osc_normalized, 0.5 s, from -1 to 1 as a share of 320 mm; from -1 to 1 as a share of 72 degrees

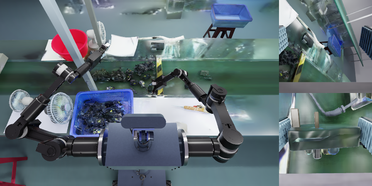R 587 -74 24, 7 54 -84, 99 4 11, 75. L 623 234 496, 88 -35 -30, 11 -47 87, 82. Camera -140 7 1266, 49 1 -87, 0 -100 -1

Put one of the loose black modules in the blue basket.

[-0.006, 0.005, 0.044, 0.001, 0.007, 0.001, -0.63, 0.000, 0.000, 0.000, 0.000, 0.000, 0.000, -1.00]
